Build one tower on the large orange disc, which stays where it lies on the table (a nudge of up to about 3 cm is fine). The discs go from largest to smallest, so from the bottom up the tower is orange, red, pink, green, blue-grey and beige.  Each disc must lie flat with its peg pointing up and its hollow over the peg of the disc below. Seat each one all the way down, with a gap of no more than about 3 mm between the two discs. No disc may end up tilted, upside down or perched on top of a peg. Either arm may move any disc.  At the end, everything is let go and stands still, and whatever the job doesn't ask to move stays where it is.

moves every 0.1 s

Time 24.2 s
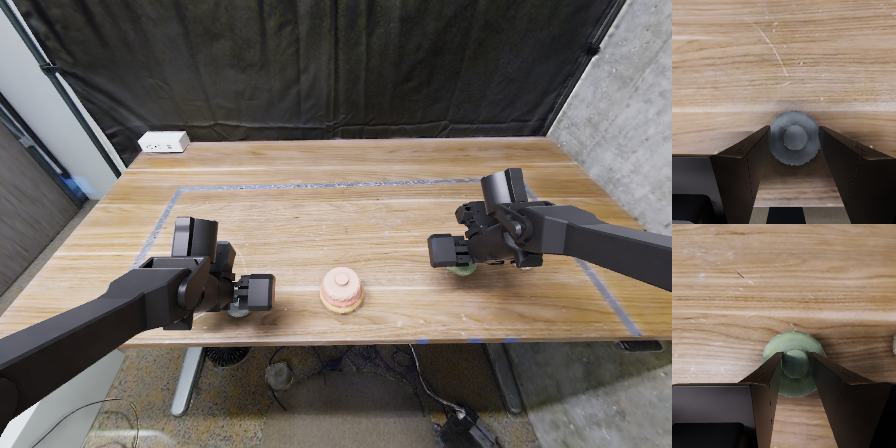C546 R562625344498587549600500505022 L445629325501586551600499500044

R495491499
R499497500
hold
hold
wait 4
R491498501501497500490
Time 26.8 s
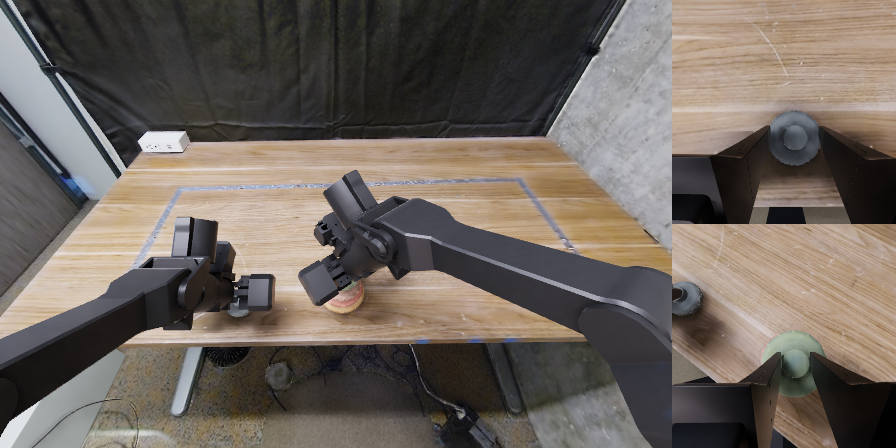C546 R497617330471587540581500559022 L445629325501586551600499500044

R500508500
R500507500
R500506500
R500505500
R500504500
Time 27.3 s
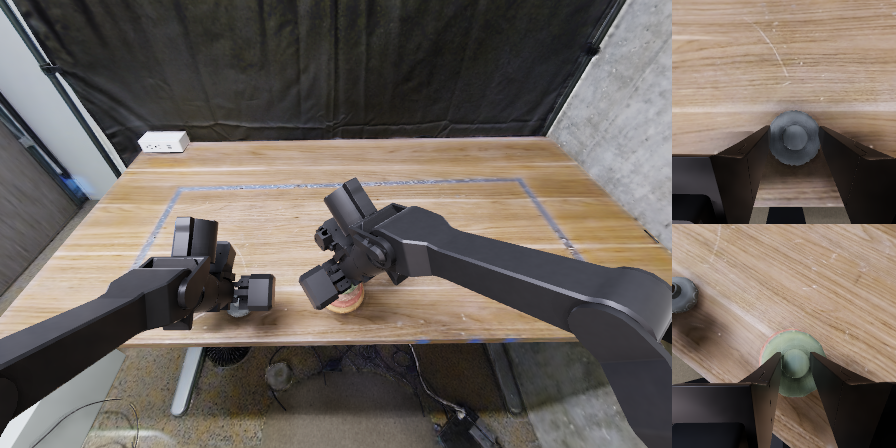C546 R497620330471587540581500559022 L445629325501586551600499500044

R499502500
hold
R500500500500500500523
R500500500500500500523
R500500500500500500517
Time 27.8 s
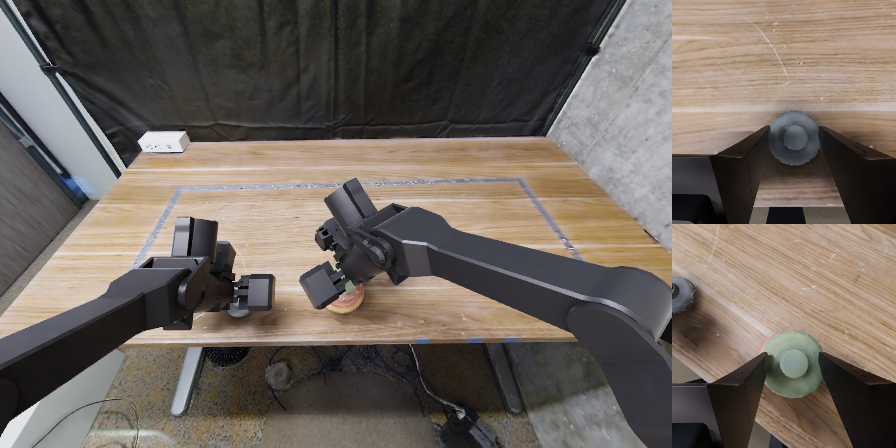C546 R497620330471587541581500558046 L445629325501586551600499500044

hold
R500495500
R500491500
R500486500
R500483500
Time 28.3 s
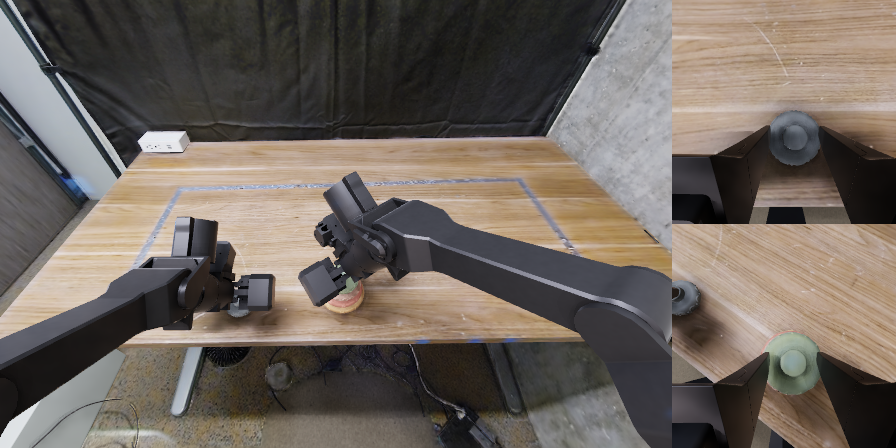C546 R497617330471587540581500558043 L445629325501586551600499500044

R500488500
R500495500
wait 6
R505501503500502500500
R517502513500505500500
R536505525499511500500
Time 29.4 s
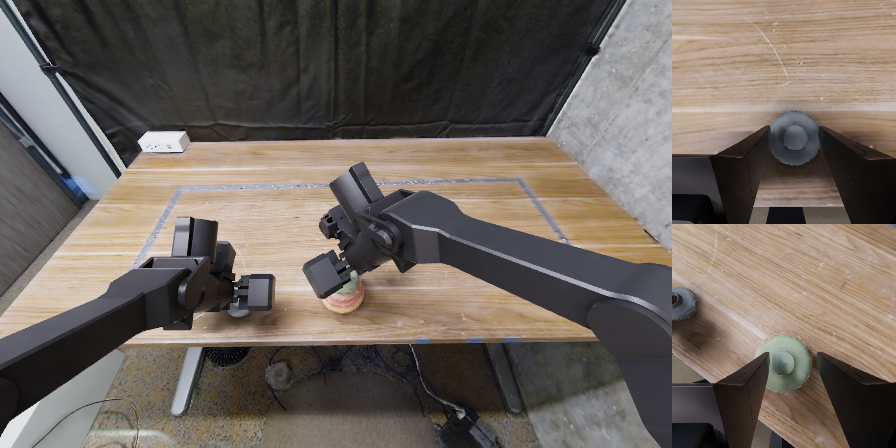C546 R501615333472587542584500555043 L445629325501586551600499500044

R555508535500515500500
R573511540500520500500
R587513540500523500500
R600514537499525500500
R607514529499526500500
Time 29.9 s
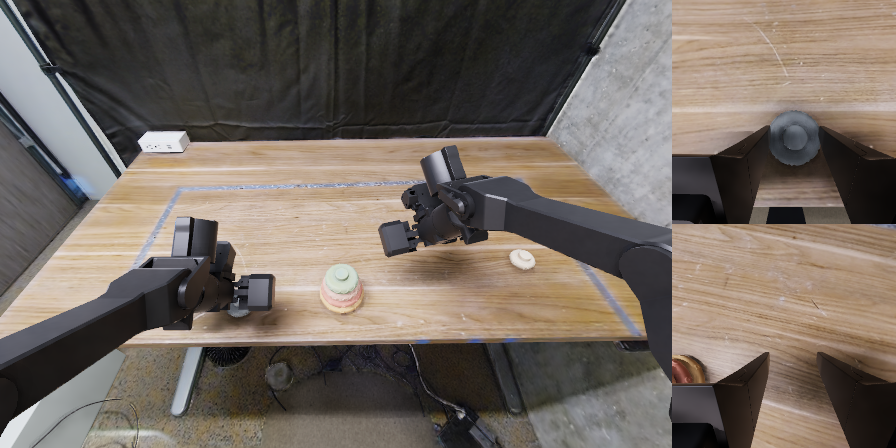C546 R542620352489587549598500521043 L445629325501586551600499500044

R611515519500526500500
R609514508500525500500
R601514499500523500500
R590512492499521500500
R575511488499518500500
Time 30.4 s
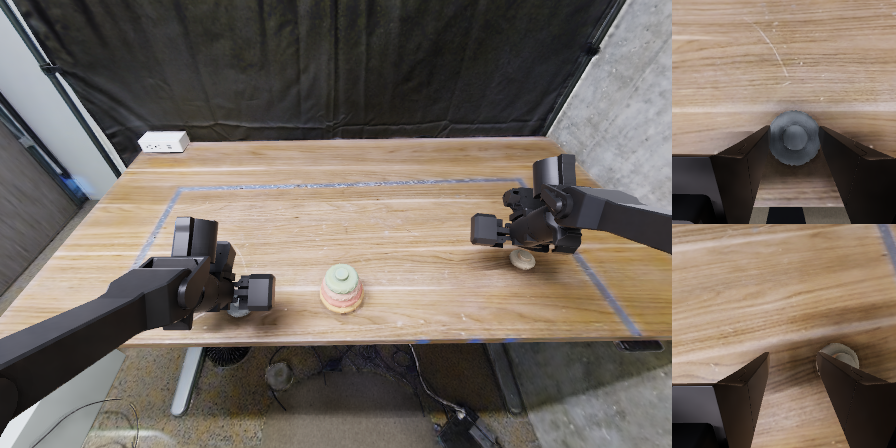C546 R592627353510587549598500480043 L445629325501586551600499500044

R556507488500513500500
R533505492500508500500
R512503496500503500500
R502501499
hold
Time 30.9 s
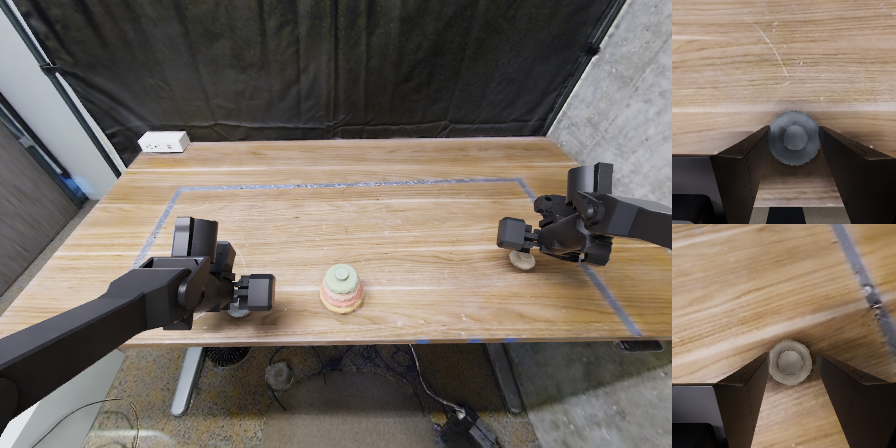C546 R604628350514587548596500471043 L445629325501586551600499500044

hold
hold
L501505499
L501512498
L502512498500500500495
L501508499
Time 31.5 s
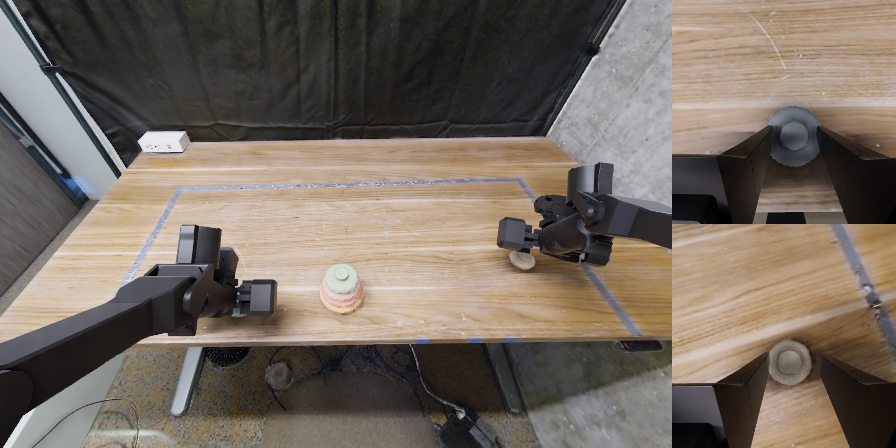C546 R604628350514587548596500471043 L446633325501586551600499499038

L500504500500500500470
L500502500500500500474
L501501500500500500484
L500501500500500500488
L500496500500500500488
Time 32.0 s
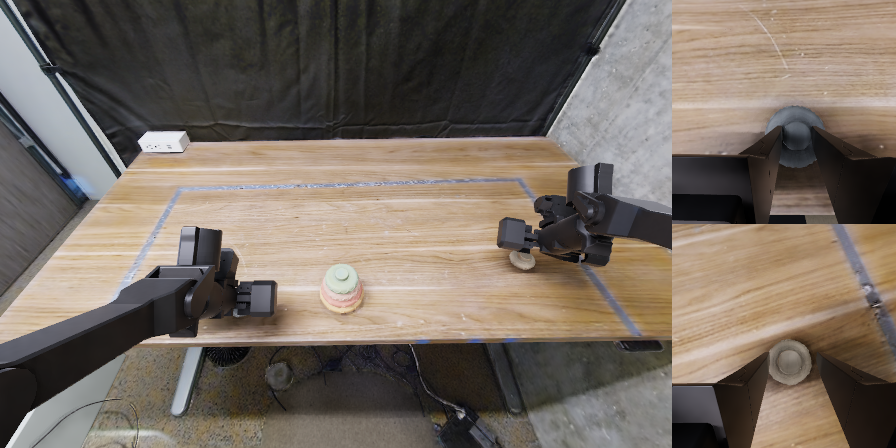C546 R604629350514587548596500471043 L446633325501586551600499500023

L500492499500500500488
L501484500
L500477500
L506471501
L511470501
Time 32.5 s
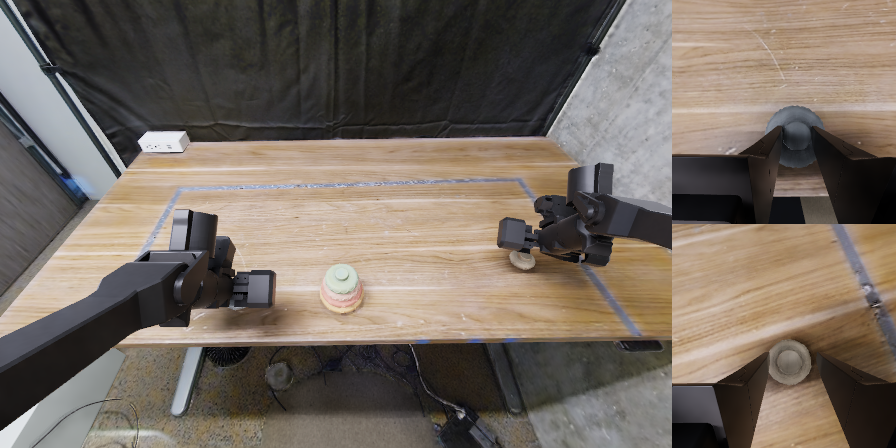C546 R604629350514587548596500471043 L447624325501586551600499499023

L519469502
L524469502
L516481501
L505493501
hold
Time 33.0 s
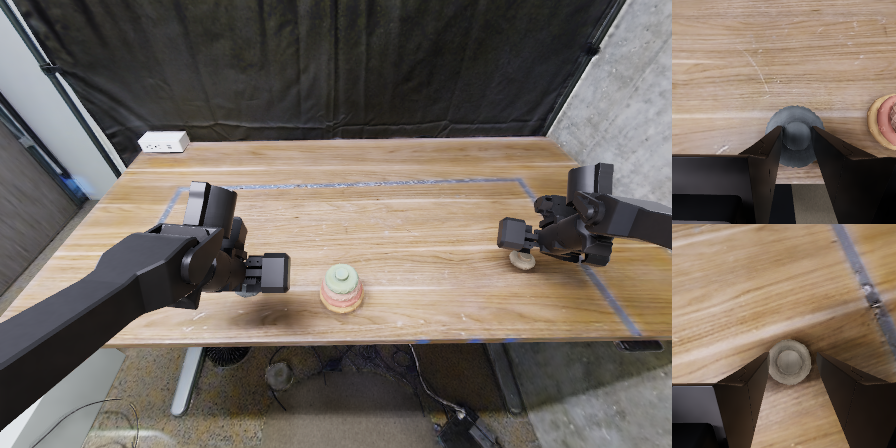C546 R604629350514587548596500471043 L454615325501586551600499500023

hold
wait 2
L512498504500504500490
L542493513500514500490
L580490518500525500490
L602489513500532500490
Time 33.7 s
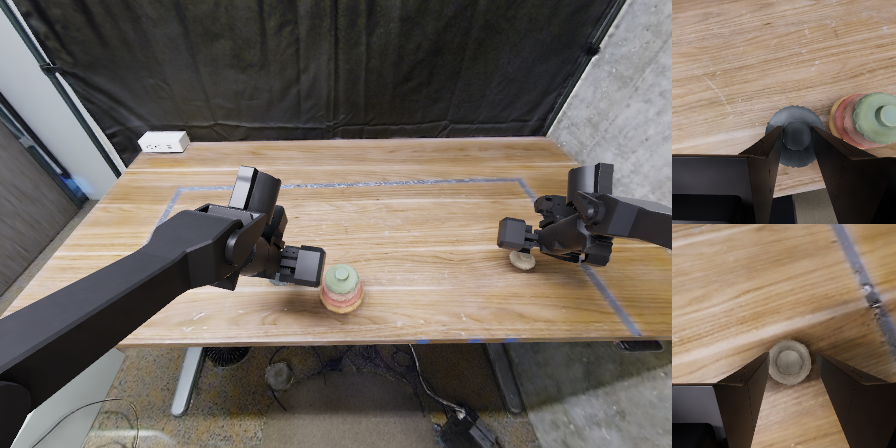C546 R604628350514587548596500471043 L475612330512586549597499476023

L599492504500530499490
L570495498500521499490
L529498498500508500490
L505500499
hold
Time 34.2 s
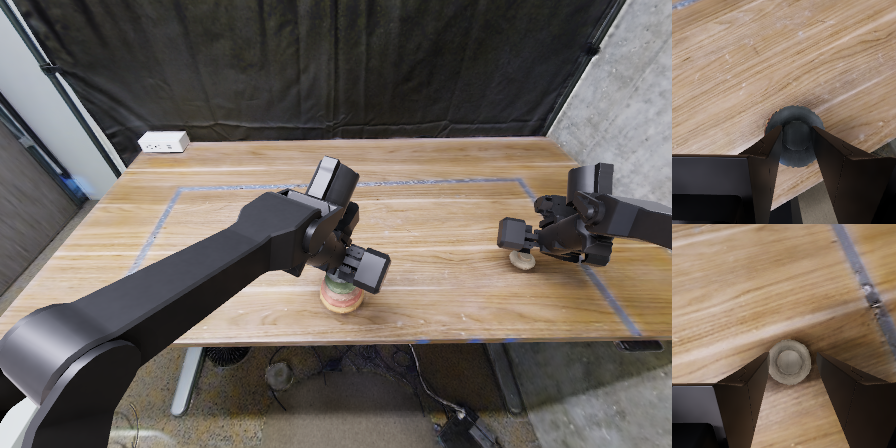C546 R604628350514587548596500471043 L498611330525586544589499454023

hold
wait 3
L500504501
L500508500
L500508501
L501508500
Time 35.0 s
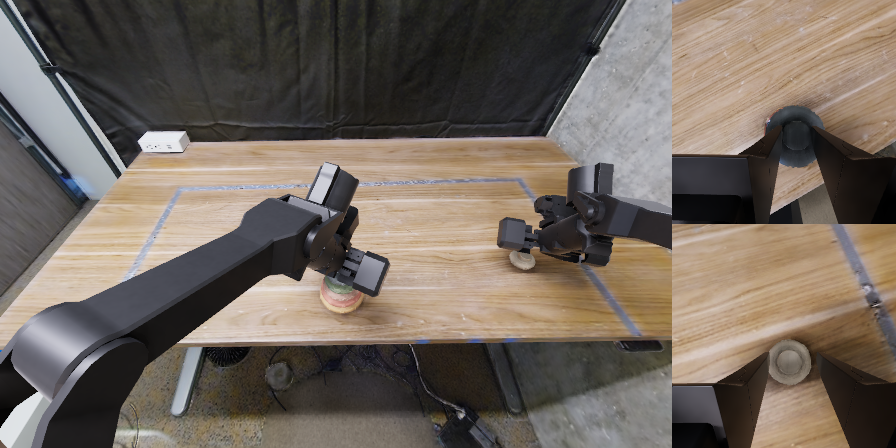C546 R604628350514587548596500471043 L498613330524586544589499454023

L500507500
L500506500
L500504500
L501502501
hold
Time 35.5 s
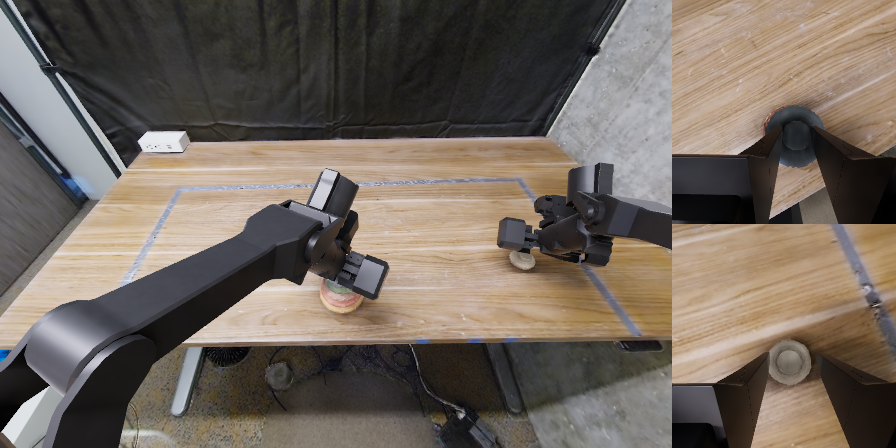C546 R604628350514587548596500471043 L498615330524586544589499454023

hold
L500500500500501500521
L500500500500501500521
L500499500500500500517
hold
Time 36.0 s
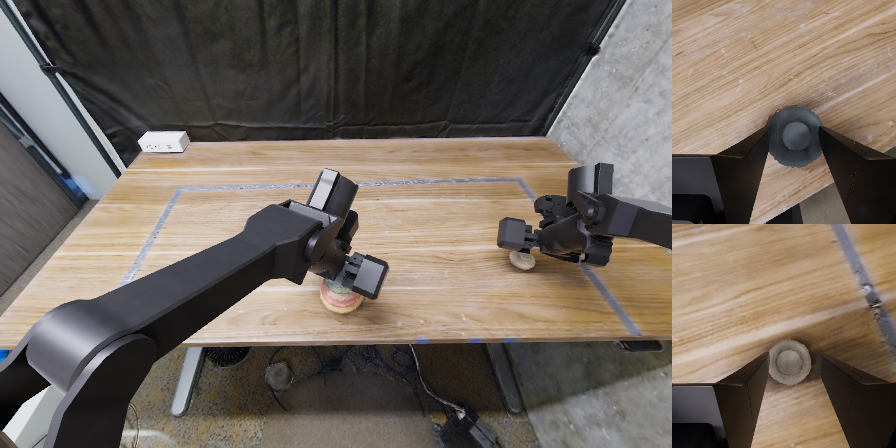C546 R604628350514587548596500471043 L498615330524586544589499454043

L500495500
L499492499
L500486500
L500484500
L500489499
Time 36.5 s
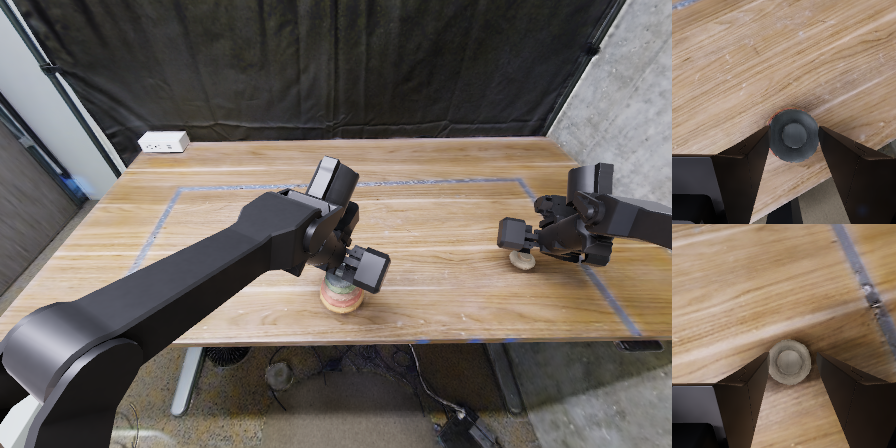C546 R604628350514587548596500471043 L498610330524586544589499454043

L499496499
hold
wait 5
L493497500501498500500
L474489498501494500500
L449480494502489499500
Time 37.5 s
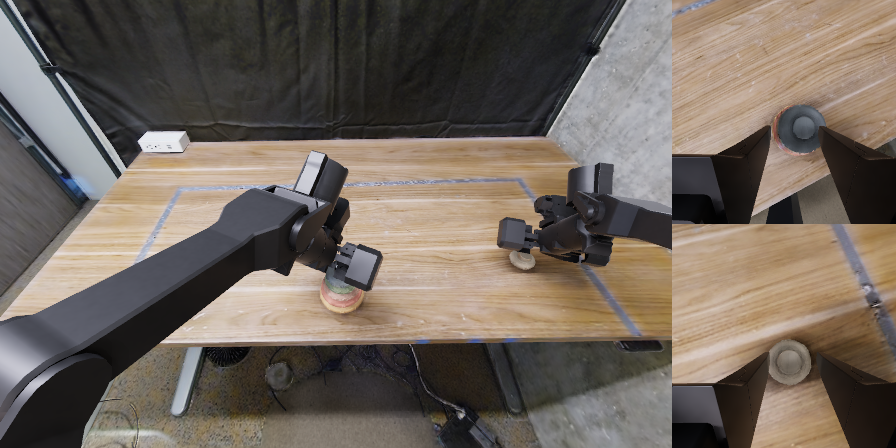C546 R604628350514587548596500471043 L491607329523586547591499458043

L430474488503484499500
L423475479503482499500
L425479473503481499500
L435484470504483499500
L451489473503486500500
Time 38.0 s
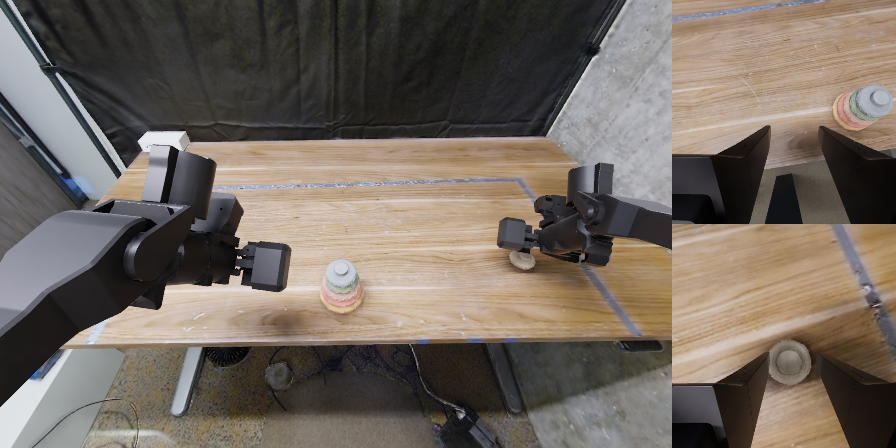C546 R604628350514587548596500471043 L456595318508582557599499487043

L470494481502491500500
L488497492501496500500
L498500498
hold
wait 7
R499506500
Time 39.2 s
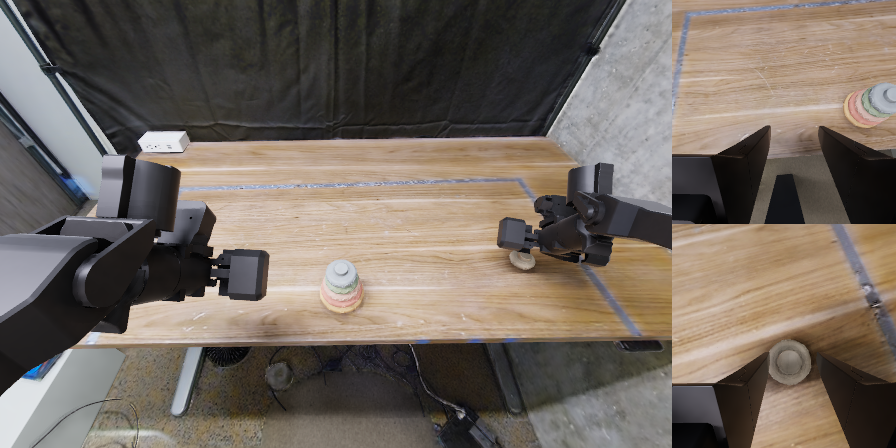C546 R604629350514587548596500471043 L452594315505581558600499492043

R499511500
R498513500
R499511500499500500496
R499507500
R500504500500500500469
